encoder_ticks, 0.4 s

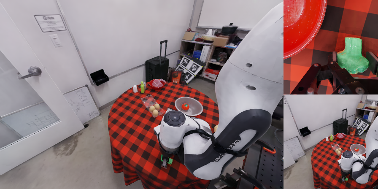R joints 21 42 2 -128 -12 169 10, 454 222 22, -1 0 -100, -41 91 0, 54. Camera 361 442 642, 59 -51 -63, -68 -73 -5
2289,2528,2075,594,1913,3975,2161,54

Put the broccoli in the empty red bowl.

2272,2462,2091,558,1914,3944,2153,14
